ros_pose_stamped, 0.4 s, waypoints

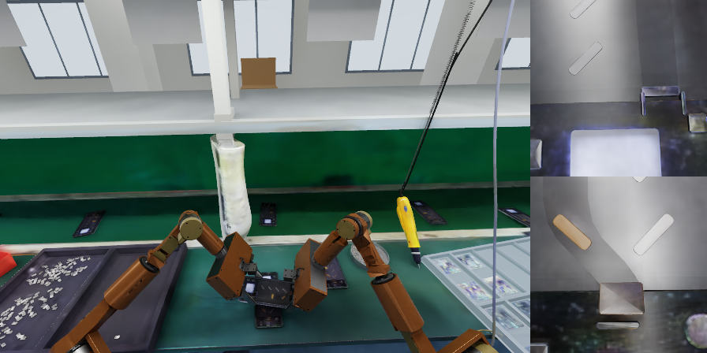R 587 -62 64, 6 41 -91, 99 -16 0, 80. L 603 41 72, -11 -57 -82, -98 17 1, 79. Base. Camera 201 2 660, 88 1 -48, 0 -100 -2
right_pose: {position: {x: 0.5873, y: -0.0623, z: 0.0642}, orientation: {x: -0.744, y: -0.634, z: -0.159, w: 0.138}}
right_gripper: {position: 0.0796}
left_pose: {position: {x: 0.6030, y: 0.0405, z: 0.0716}, orientation: {x: 0.614, y: -0.729, z: 0.191, w: 0.234}}
left_gripper: {position: 0.0793}
base: {forward: 0.0000, left: 0.0000, turn_left: 0.000}

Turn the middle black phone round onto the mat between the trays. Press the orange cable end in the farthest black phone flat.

right_pose: {position: {x: 0.5872, y: -0.0625, z: 0.0644}, orientation: {x: -0.744, y: -0.634, z: -0.159, w: 0.137}}
right_gripper: {position: 0.0706}
left_pose: {position: {x: 0.6031, y: 0.0403, z: 0.0717}, orientation: {x: 0.613, y: -0.730, z: 0.191, w: 0.234}}
left_gripper: {position: 0.0707}
